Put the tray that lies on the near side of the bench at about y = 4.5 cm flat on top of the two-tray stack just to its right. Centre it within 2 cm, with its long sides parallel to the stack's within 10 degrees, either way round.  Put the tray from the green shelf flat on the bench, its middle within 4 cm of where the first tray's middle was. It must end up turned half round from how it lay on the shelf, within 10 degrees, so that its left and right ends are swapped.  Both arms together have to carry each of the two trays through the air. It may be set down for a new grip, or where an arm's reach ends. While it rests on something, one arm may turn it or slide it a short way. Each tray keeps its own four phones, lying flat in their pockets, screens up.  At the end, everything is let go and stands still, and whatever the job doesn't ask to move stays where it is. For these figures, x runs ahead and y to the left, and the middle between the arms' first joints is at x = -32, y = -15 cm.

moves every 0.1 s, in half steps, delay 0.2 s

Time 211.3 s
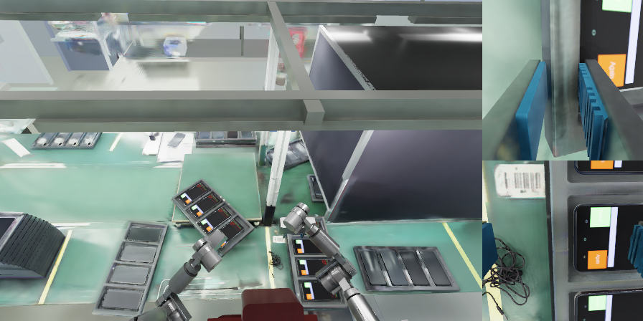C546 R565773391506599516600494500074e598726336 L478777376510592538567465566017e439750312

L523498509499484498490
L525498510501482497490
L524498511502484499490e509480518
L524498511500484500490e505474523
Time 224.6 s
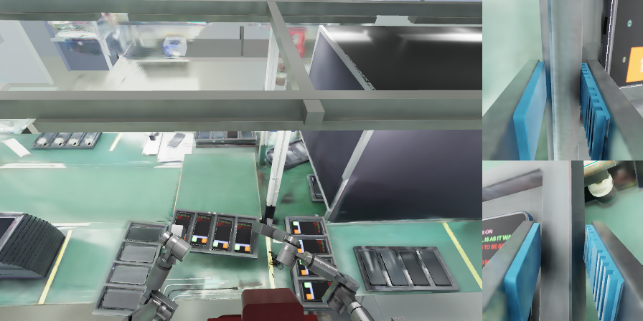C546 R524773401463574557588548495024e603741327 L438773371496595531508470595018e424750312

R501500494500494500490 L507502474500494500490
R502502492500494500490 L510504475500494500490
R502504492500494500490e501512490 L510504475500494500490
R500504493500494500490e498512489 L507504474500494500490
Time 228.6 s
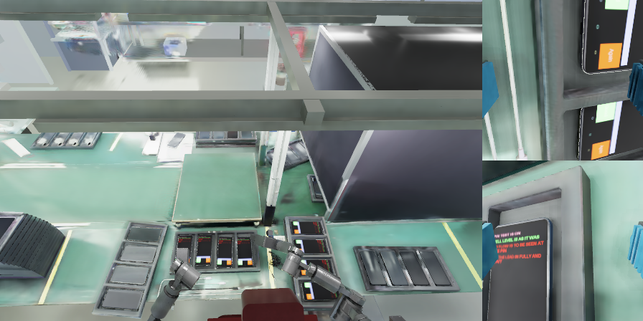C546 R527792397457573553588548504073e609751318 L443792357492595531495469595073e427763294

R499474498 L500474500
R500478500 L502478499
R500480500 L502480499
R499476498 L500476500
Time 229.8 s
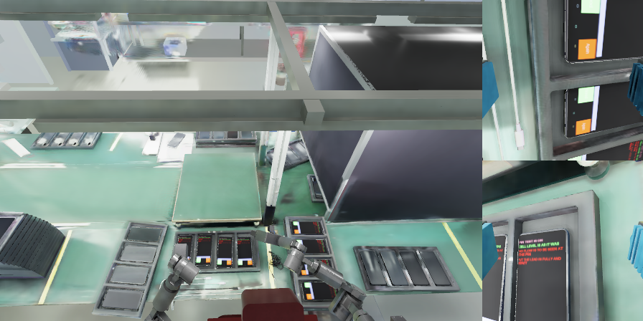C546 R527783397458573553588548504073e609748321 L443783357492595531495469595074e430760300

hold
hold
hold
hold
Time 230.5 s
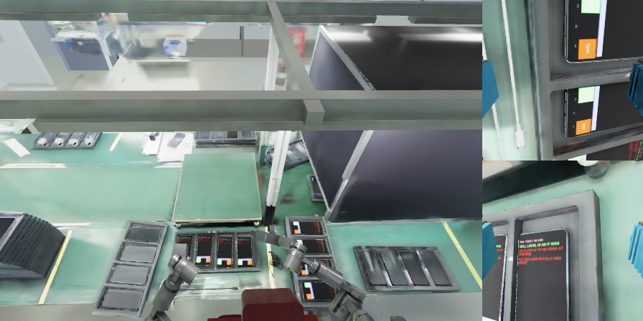C546 R527783397458574553588548504074e609748321 L443783357492595531495469595074e430760300

done
